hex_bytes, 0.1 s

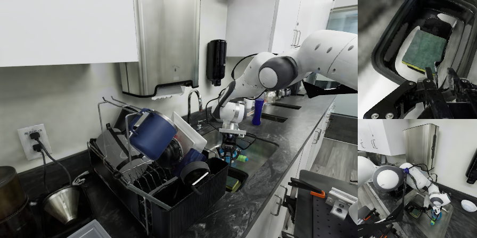R 252 550 800, -18 74 -65, -96 0 27, 26. Camera 472, 0 34 94, 100 1 0

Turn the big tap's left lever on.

848802748800800800B4D
